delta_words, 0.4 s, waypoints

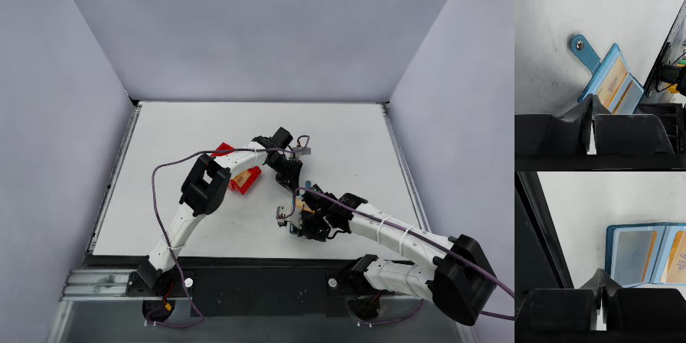R 161 813 246, -37 93 2, 15 4 99, 0. L 142 834 417, 71 64 -28, 45 -72 -53, 0. Camera 857, 0 86 51, 100 0 0

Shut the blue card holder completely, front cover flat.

R right 3 up 4 away 4 tipaway 2 L left 5 down 15 near 1 tipleft 3
